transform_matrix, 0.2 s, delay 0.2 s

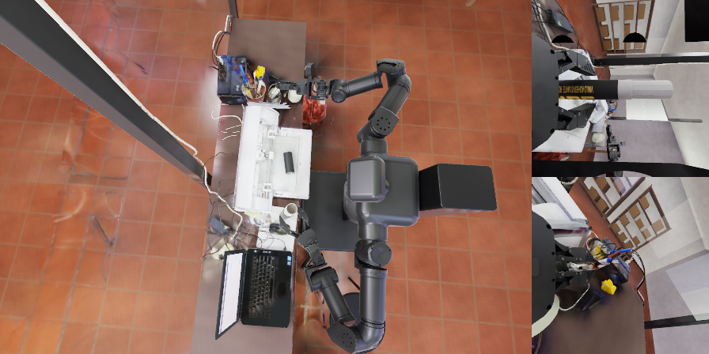R 388 -613 138, 88 -28 -38, -44 -78 -44, 16. L 310 90 232, 65 -76 0, -76 -65 0, 71. Camera 399 186 1367, 2 -21 -98, -100 -8 0
right matrix: 0.170 -0.441 0.881 0.388 -0.558 -0.780 -0.283 -0.613 0.812 -0.444 -0.379 0.138; gripper: 0.016
left matrix: 0.000 -0.763 0.647 0.310 -0.002 -0.647 -0.763 0.090 1.000 -0.002 -0.002 0.232; gripper: 0.071

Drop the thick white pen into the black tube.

right matrix: 0.170 -0.441 0.881 0.385 -0.558 -0.780 -0.283 -0.617 0.812 -0.444 -0.379 0.146; gripper: 0.000
left matrix: -0.001 -0.762 0.647 0.310 -0.002 -0.647 -0.762 0.090 1.000 -0.003 -0.001 0.232; gripper: 0.072
